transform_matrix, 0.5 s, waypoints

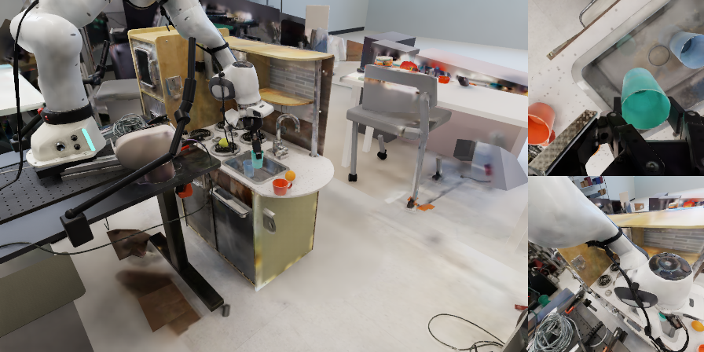R 547 -225 84, 10 -7 -99, 56 83 0, 49. Camera -160 -1103 673, 55 65 -52, 76 -64 0
matrix: -0.820 0.563 0.105 0.547 0.558 0.827 -0.072 -0.225 -0.127 0.000 -0.992 0.084; gripper: 0.049

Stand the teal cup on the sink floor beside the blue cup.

matrix: -0.809 0.576 0.116 0.556 0.570 0.817 -0.083 -0.232 -0.142 -0.001 -0.990 0.078; gripper: 0.009
